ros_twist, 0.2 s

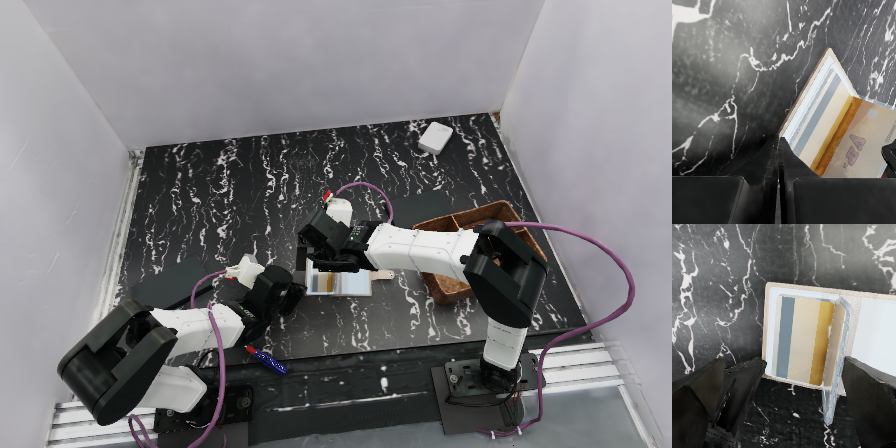R 276 36 77, 55 24 -80, 0 -96 -28, 88. L 244 93 17, 70 -25 -67, 44 -58 68, 0. Camera -143 26 891, 54 -4 -84, -10 -99 -2

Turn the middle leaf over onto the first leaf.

right_twist: {linear: {x: 0.002, y: 0.033, z: 0.023}, angular: {x: 0.37, y: -0.04, z: -0.01}}
right_gripper: {position: 0.088}
left_twist: {linear: {x: -0.001, y: 0.000, z: -0.003}, angular: {x: 0.00, y: 0.00, z: 0.00}}
left_gripper: {position: 0.000}
